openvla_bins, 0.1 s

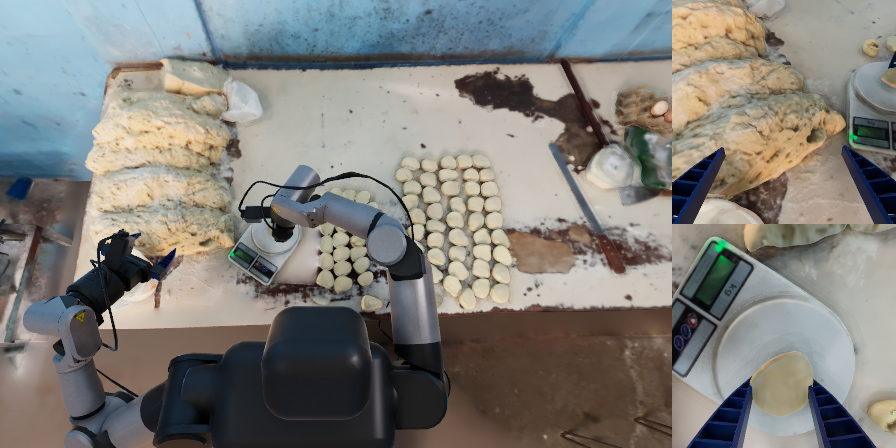R -172 18 1133, -31 31 90, 0 -95 32, 45. L -470 55 987, 29 -50 82, 92 38 -10, 102. Camera 1144, 2 -33 -95

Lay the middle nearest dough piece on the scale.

128 128 130 128 128 128 106 128 128 128 128 128 128 255
